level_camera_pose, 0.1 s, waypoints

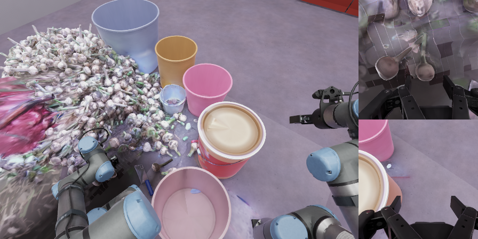R 493 647 442, 2 87 50, 100 -1 -2, 87. L -390 1017 372, 0 100 0, 78 0 62, 59. Camera 1083, -1 82 57, 100 1 0
R623662360502587550600499498087 L403754343500600500578500562059

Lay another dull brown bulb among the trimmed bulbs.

L402761343500600500579500562059
